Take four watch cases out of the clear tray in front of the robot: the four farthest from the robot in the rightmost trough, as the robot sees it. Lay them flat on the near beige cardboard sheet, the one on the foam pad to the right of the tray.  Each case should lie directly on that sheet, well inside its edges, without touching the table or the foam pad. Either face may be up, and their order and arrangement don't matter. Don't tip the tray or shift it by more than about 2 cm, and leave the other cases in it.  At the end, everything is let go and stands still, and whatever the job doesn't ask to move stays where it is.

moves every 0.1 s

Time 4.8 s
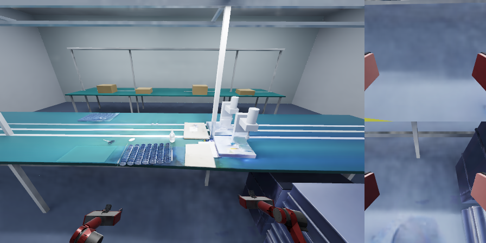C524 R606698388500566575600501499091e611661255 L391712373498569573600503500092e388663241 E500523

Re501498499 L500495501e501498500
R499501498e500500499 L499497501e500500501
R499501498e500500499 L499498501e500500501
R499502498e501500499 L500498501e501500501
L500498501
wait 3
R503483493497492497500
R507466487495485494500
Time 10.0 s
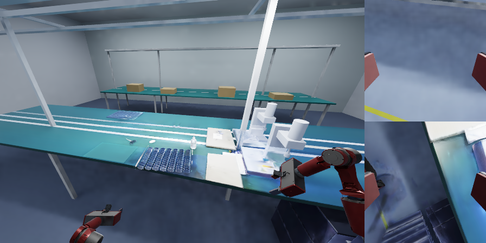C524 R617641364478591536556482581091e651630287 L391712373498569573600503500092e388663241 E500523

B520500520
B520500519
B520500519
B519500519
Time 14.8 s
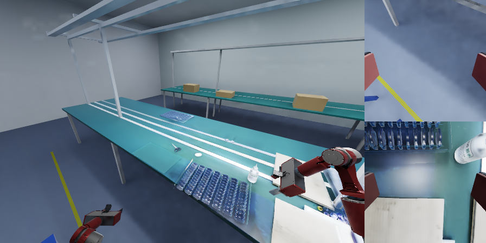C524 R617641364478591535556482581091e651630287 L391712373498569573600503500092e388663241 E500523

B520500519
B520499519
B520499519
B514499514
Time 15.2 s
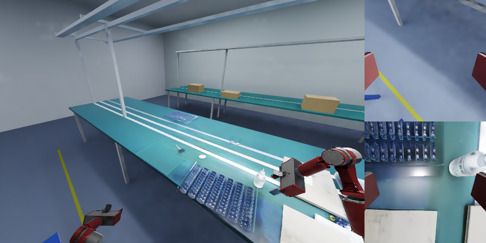C524 R617641364478591535556482581091e651630287 L391712373498569573600503500092e388663241 E500523

B509500509
B505500505
hold
hold
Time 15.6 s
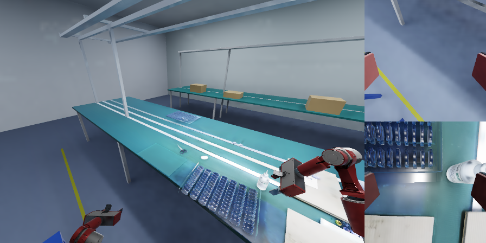C524 R617641364478591535556482581091e650630288 L391712373498569573600503500092e388663241 E500523

hold
hold
R494511510494500494460
R488523520488501488460
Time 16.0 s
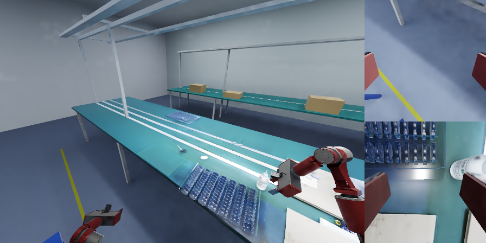C524 R616646366484594529556485582062e648629291 L391712373498569573600503500092e388663241 E500523

R484524524487501487460
R484524524487501487460
R485525524487501486474
R485525525487501486489
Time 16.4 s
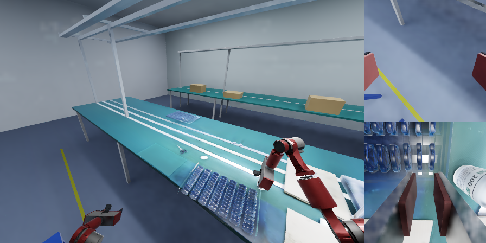C524 R610657376503600509555491583015e635624307 L391712373498569573600503500092e388663241 E500523

R489527518490501491500
R494529511494500495500e473503508
R499523505498500497500e482509500
R499514501
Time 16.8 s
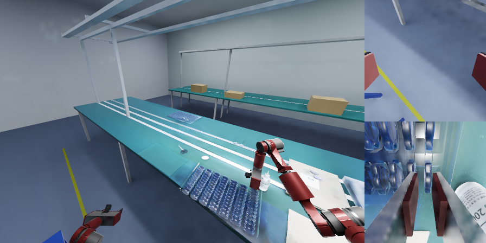C524 R607667380511599502554492584013e625624312 L391712373498569573600503500092e388663241 E500523

R500506500
hold
hold
hold
R503503500
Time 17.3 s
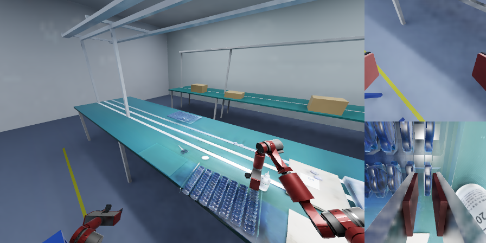C524 R608668380511599502554492584013e625624311 L391712373498569573600503500092e388663241 E500523

R505507501
R505508501
R505508501
R503509500
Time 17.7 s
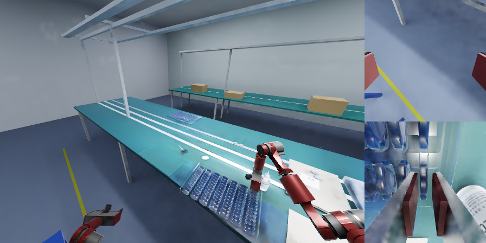C524 R609671381511599503554492584013e626625310 L391712373498569573600503500092e388663241 E500523

R502509500e493506497
R501507500e491506497
R500505500
R500502500500500500488
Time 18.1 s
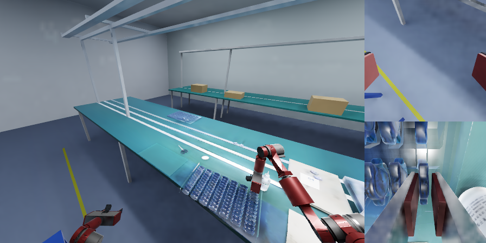C524 R611674381511599502554492583010e624627309 L391712373498569573600503500092e388663241 E500523

R500500500499500500488
R500499500500500500492
R500500500500500500492
R500500500500500500492
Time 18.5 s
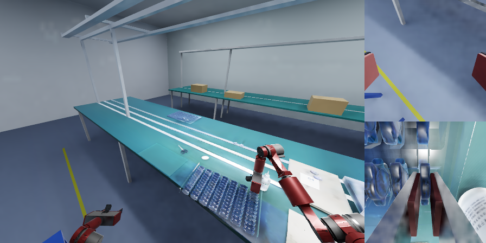C524 R610674381511599502554492584009e624627309 L391712373498569573600503500092e388663241 E500523

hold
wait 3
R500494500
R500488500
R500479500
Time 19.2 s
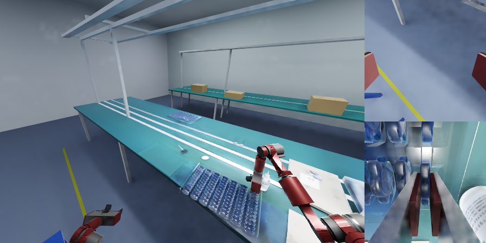C524 R610672380511599501554493584008e625627309 L391712373498569573600503500092e388663241 E500523

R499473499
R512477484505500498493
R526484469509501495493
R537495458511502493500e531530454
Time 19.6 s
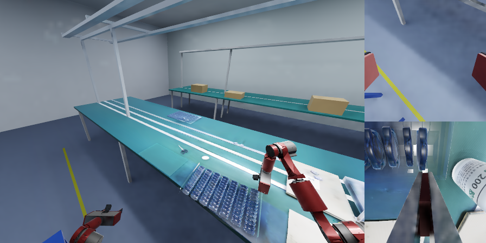C524 R617663373516598511554482582000e632629303 L391712373498569573600503500092e388663241 E500523

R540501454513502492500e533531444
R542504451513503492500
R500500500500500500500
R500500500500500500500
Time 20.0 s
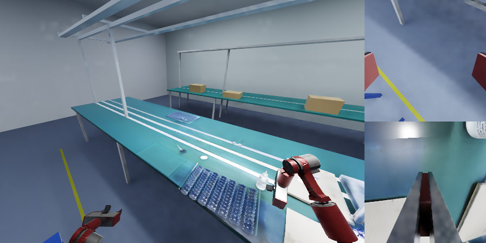C524 R626664362522595521555470578000e640637289 L391712373498569572600503500092e388663241 E500523

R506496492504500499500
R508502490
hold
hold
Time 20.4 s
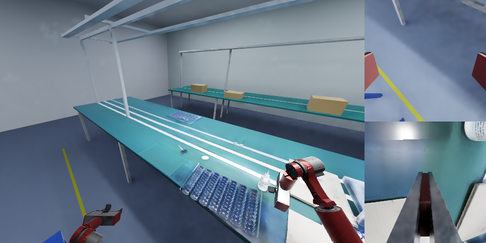C524 R628664359523595522555469578000e640637288 L391712373498569573600503500092e388663241 E500523

hold
R485498516495500502514
R470497532490499505513
R463494539488498507505
R463494538488498507500
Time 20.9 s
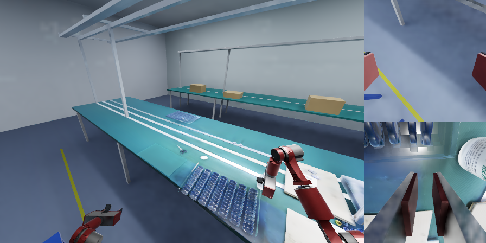C524 R616663372515598508555484582014e631631302 L391712373498569573600503500092e388663241 E500523

R472504529491499505500
R482513520494499504500
R493513509497500502500
R499510502
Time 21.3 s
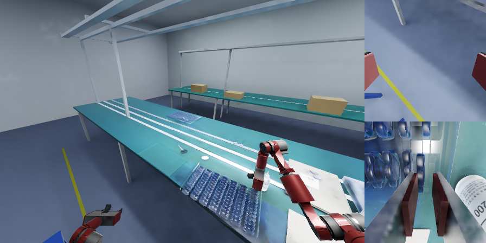C524 R610667379510599501555493583014e623626310 L391712373498569573600503500092e388663241 E500523

R500504500e494504498
Re494503499
hold
hold
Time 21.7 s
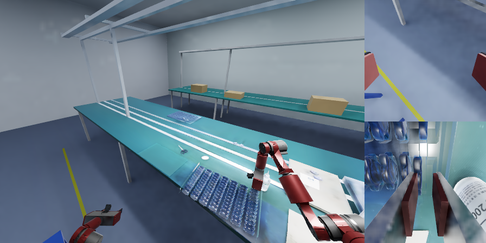C524 R610667380511599502555492583014e622627310 L391712373498569573600503500092e388663241 E500523

hold
R499497499500500500506
R498495499500500500506
R496496498500500500505
R494498496
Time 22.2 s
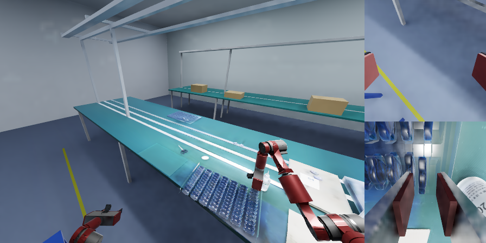C524 R609667379511599501555493583022e621627310 L391712373498569573600503500092e388663241 E500523

R496499497
hold
hold
hold
R501503500
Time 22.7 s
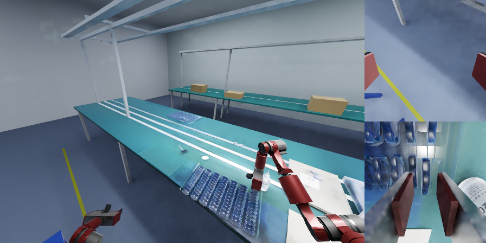C524 R609667378511599501555493583022e621627310 L391712373498569573600503500092e388663241 E500523

R502507500
R502508500
R503508500
R502506500
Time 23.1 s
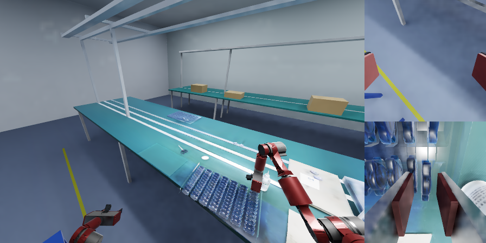C524 R609669378511599502555493583022e621628309 L391712373498569573600503500092e388663241 E500523

R501505500
R501502500500500500478
R500500500500500500478e495502499
R500499500500500500494e495502499
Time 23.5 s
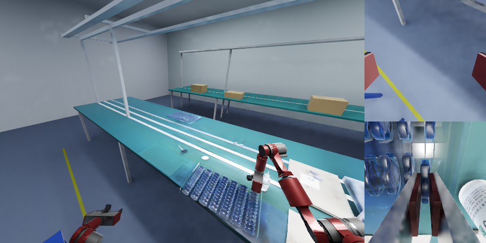C524 R610670379511599502555492583007e621629309 L391712373498569573600503500092e388663241 E500523

R500500500500500500494
R500500500500499500494
hold
hold
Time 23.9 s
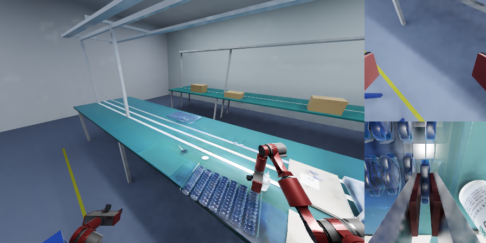C524 R610670379511599502555492583007e620629309 L391712373498569573600503500092e388663241 E500523

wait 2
R500493500
R500486500
R507479492503501498494
R514475484505501497494
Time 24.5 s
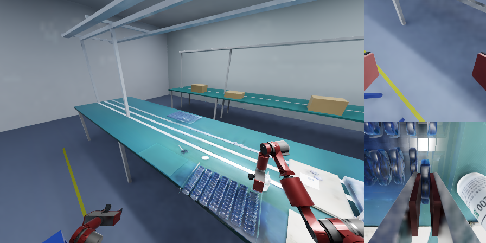C524 R611664376513599504555489583007e623630306 L391712373498569573600503500092e388663241 E500523

R528487468510502495494
R539499455514502492494
R545504449514502491494
R544503450514502491494
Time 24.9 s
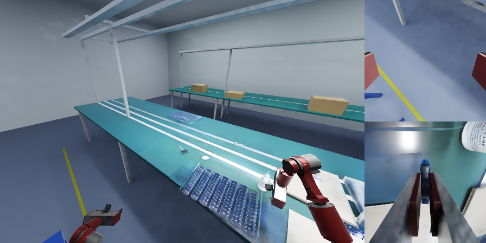C524 R626663358524594523555468577007e637640286 L391712373498569573600503500092e388663241 E500523

R544503450514503491494
R544503451514503491494
R544503450514502491494
R544503449514502491494
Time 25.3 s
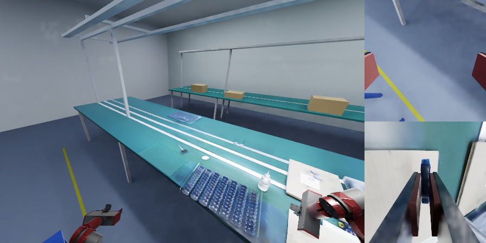C524 R644664338537583541552445565007e653643253 L391712373498569573600503500092e388663241 E500523

R543504451513502491494
R542505452512502491494e531470402
R533511460509501494494e521469419
R525518468505500496494
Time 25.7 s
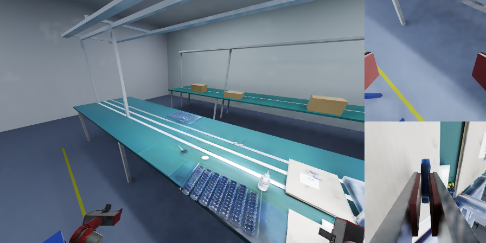C524 R659667321545572553548430554007e664634218 L391712373498569573600503500092e388663241 E500523

R514518482
R505516492
R501508499
hold
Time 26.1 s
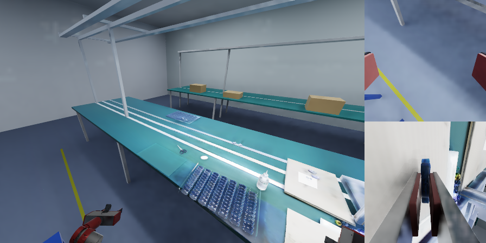C524 R662671318547570554546429553007e665630210 L391712373498569573600503500092e388663241 E500523

hold
hold
R500501500
R500503500
R500503500
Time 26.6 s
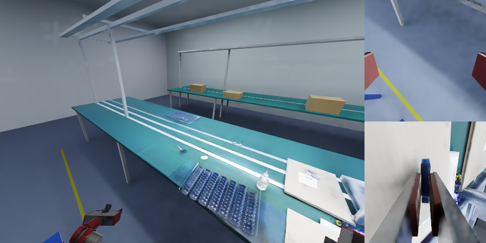C524 R662672318547570554546429552007e665630209 L391712373498569573600503500092e388663241 E500523

R500503500
R500501499500500500514
R499499499500500500512
R498497498500500500512
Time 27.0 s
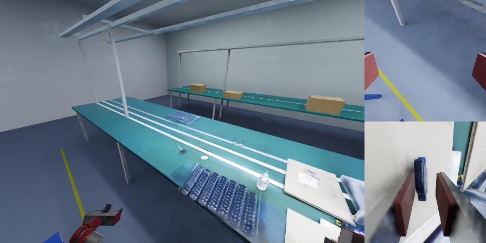C524 R662673317547570554546429553022e665630209 L391712373498569573600503500092e388663241 E500523

R498496497500500500507
R496493495500500500509
R494491493500500500507
R483480512499500501480
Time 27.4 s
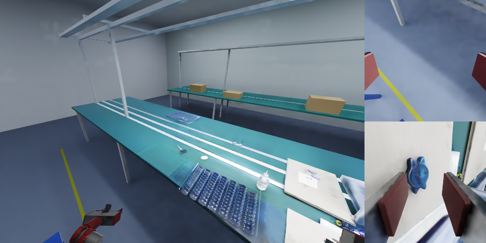C524 R659670316547571553546430554026e664631212 L391712373498569573600503500092e388663241 E500523

R473471530498500502478
R464476544495498506493
R460489546491497510500
R459494548489496512500
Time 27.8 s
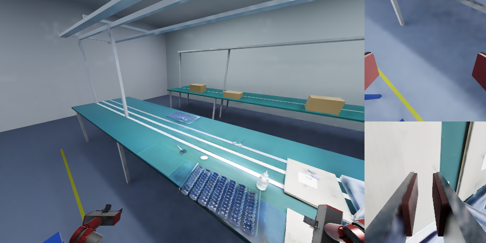C524 R645663332538581546551441562014e655643242 L391712373498569573600503500092e388663241 E500523

R458496547488496513500
R458497547488496513500
R458497547488496513500
R459497546488496513500
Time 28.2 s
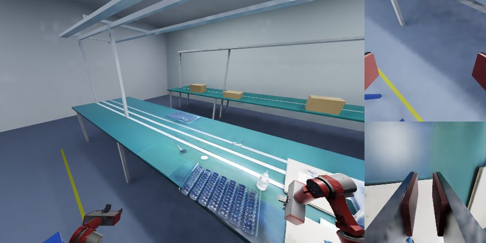C524 R628663351519593531557464574013e641644274 L391712373498569573600503500092e388663241 E500523

R458497545488496512500
R458497545487496512500
R458497546487495513500
R467506536491496510500
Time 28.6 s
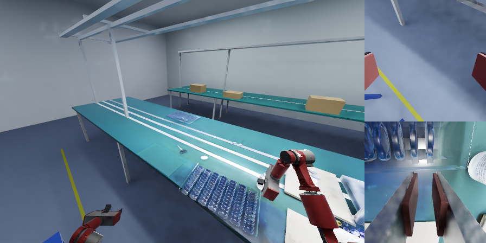C524 R612663370500599514556488582013e628637297 L391712373498569573600503500092e388663241 E500523

R476516526494498506500
R488517513496499503500
R496513505
R500507501
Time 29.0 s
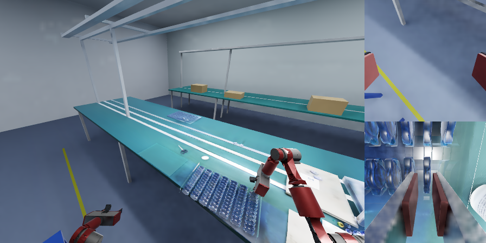C524 R607669375495599509555495583013e624635302 L391712373498569573600503500092e388663241 E500523

R500502500
hold
hold
R500503501
R500507501
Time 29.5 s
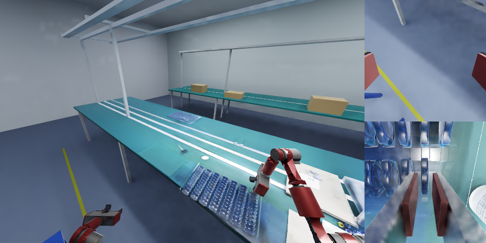C524 R607669375495599510555494583013e624635301 L391712373498569573600503500092e388663241 E500523

R500508501
R500508501
R500507501
R500507500
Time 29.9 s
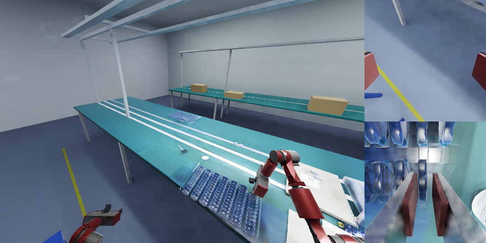C524 R607673376495599510555494583013e624635301 L391712373498569573600503500092e388663241 E500523

R499505500
R499504500
R500502500500500500487
R500500500500500500487
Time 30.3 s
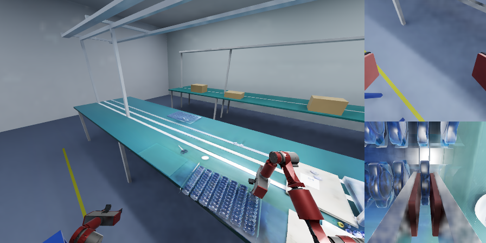C524 R607674376495599510555494583008e624636300 L391712373498569573600503500092e388663241 E500523

R500500500500500500493
R500500500500500500493
R500499500500500500493
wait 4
R499494500
R500489500
R500481500
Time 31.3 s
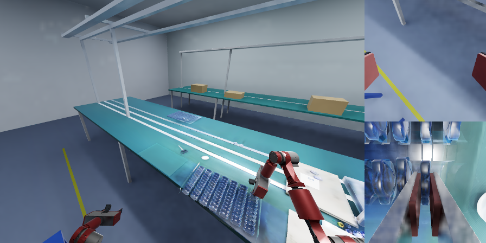C524 R607673375496600509555495583007e624636300 L391712373498569573600503500092e388663241 E500523

R500475500
R511477487505502496494
R524483474510503491494
R535495463512504488494
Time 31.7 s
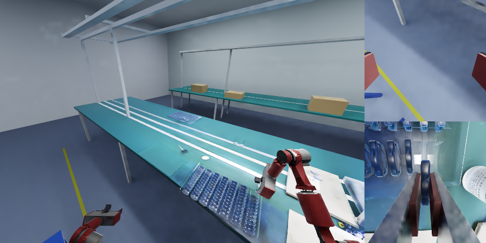C524 R613663369504598519556482581007e629638294 L391712373498569573600503500092e388663241 E500523

R539502459514504487494
R541505456514504486494
R541504456514505486494
R541504456515505486494
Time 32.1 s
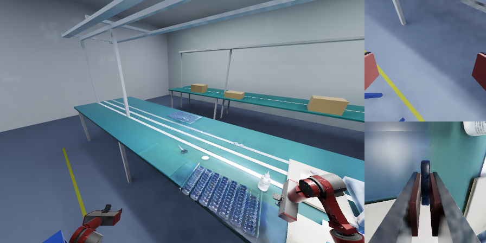C524 R630665351525589538555454570007e642646268 L391712373498569573600503500092e388663241 E500523

R541504455515505485494
R539506456513504486494
R537507458512504487494
R530513467508503491494
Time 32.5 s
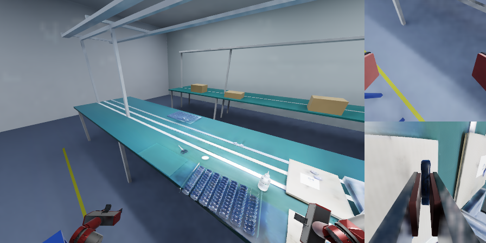C524 R645668333544573552549432555007e654645238 L391712373498569573600503500092e388663241 E500523

R521519475504501495494
R512517486
R505513495
R501507499
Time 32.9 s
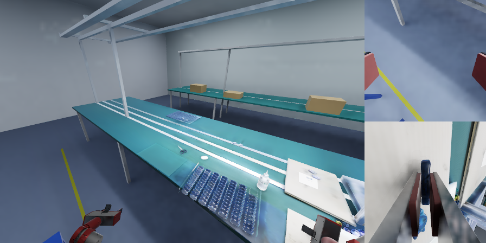C524 R650673329547570554547429553007e657642226 L391712373498569573600503500092e388663241 E500523

hold
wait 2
R500501500
R500503500
R499501499500500500514
